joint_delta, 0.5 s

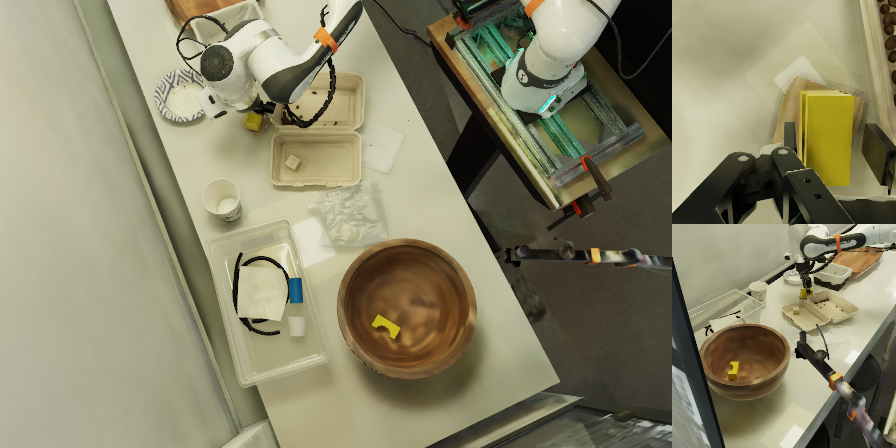R joints -62 80 73 -75 -83 94 -34, 649 -278 58, -14 -14 -98, -70 71 0, 48. Camera 768 360 1296, -12 -22 -97, -87 48 0

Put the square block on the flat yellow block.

R491476528487511473471499
